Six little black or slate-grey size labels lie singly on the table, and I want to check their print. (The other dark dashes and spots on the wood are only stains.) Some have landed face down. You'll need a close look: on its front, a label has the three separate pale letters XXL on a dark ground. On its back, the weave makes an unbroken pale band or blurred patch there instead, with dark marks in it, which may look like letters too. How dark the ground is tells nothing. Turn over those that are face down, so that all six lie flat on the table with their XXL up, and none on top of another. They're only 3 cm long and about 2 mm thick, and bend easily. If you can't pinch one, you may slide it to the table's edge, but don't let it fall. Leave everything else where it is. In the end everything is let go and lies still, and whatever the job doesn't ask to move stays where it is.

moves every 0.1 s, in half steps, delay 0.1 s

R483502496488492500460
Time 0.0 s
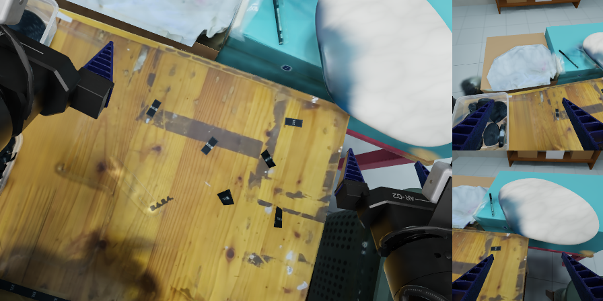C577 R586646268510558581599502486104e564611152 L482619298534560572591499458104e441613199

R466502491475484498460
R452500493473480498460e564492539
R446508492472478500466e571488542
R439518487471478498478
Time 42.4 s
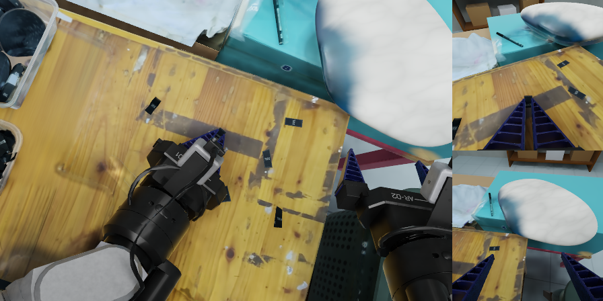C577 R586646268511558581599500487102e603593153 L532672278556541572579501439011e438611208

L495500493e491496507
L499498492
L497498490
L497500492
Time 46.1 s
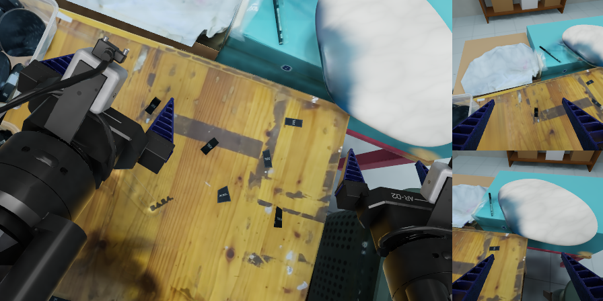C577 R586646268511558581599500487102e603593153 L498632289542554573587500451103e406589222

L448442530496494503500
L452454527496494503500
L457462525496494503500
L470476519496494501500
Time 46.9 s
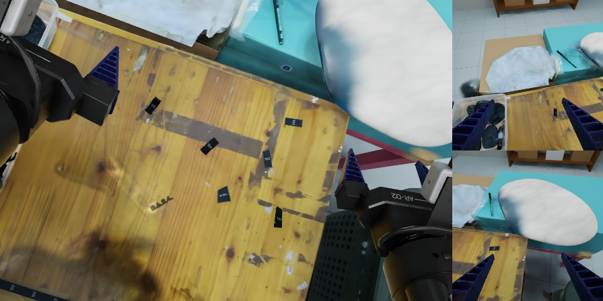C577 R586646268511558581599500487102e603593153 L482619297534559573590500457103e397573226

L491498505498498500500
L493498505
hold
hold
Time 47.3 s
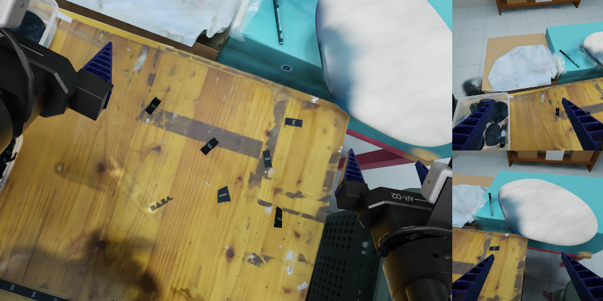C577 R586646268511558581599500487102e603593153 L481619298534560573591500458103e397573226

hold
hold
hold
hold
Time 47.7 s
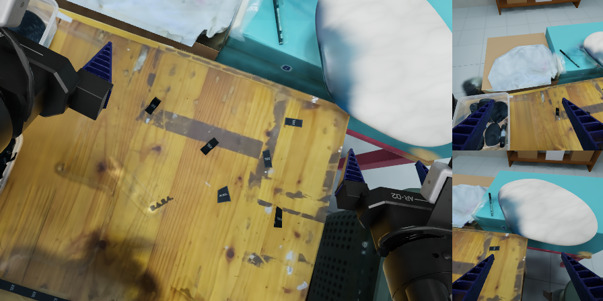C577 R586646268511558581599500487102e603593153 L481619298534560573591500458103e397573226

hold
hold
hold
hold
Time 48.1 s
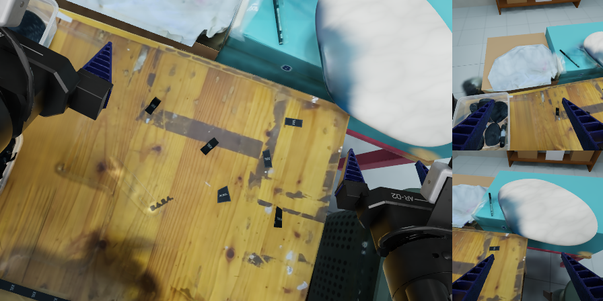C577 R586646268511558581599500487102e603593153 L481619298534560573591500458103e397573226

hold
hold
hold
hold
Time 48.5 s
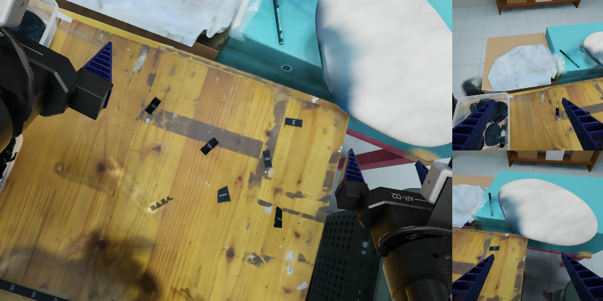C577 R586646268511558581599500487102e603593153 L481619298534560573591500458103e397572226

done
